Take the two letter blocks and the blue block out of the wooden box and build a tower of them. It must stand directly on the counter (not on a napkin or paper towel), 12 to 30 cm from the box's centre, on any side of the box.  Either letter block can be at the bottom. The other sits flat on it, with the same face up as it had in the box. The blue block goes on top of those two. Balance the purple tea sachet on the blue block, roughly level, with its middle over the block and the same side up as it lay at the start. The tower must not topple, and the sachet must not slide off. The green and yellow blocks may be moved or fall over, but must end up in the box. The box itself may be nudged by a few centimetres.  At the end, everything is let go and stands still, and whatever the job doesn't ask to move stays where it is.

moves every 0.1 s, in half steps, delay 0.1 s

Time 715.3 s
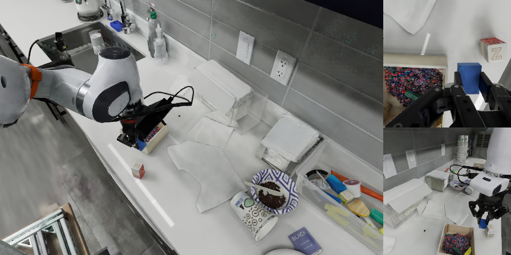C550 R454668371499600500450500413027e405546278

R492510423499474498490
R494512435501478497490
R498504453503482497490
R499506468503488497490
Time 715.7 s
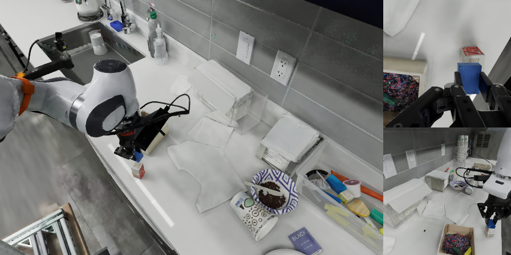C550 R452671363498600499457498410027e403546273

R501508478503490497490
R504510483501492497490
R506510484501492497490
R507510486501492497490
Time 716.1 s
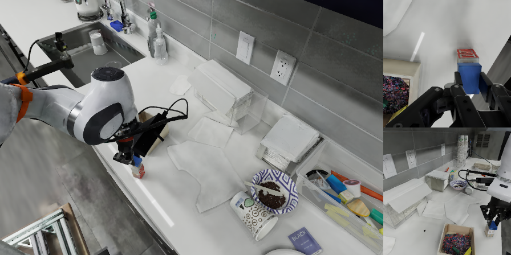C550 R451674360499600500458499409027e403546272

R510512487501492497490
R510514487499492498490
R509512490499492498490
R510506492499492498490
